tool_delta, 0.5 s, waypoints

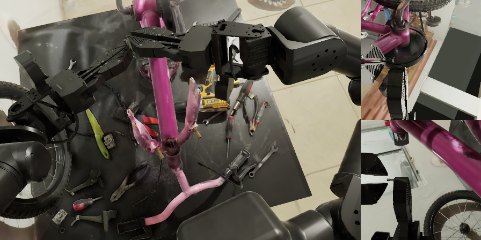R -96 519 348, -90 28 35, -42 -27 -87, 14. L -122 558 338, 70 14 70, 70 -36 -62, 3. Camera 971, 0 95 31, 100 0 0

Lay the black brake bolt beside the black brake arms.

R488501421500499499501 L450499457501492505497
